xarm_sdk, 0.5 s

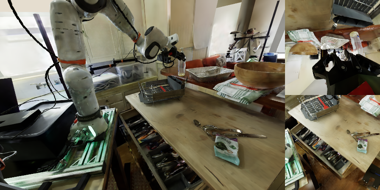R 659 271 359, 75 28 -60, -29 95 8, 38. Camera 277 -549 500, 6 90 -43, 99 -11 -11
arm.set_servo_cartesian([659.1, 271.1, 359.2, 172.0, 52.8, -169.2])
arm.set_gripper_position(385)

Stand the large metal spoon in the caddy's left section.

arm.set_servo_cartesian([644.7, 270.2, 351.5, 173.3, 50.7, -167.9])
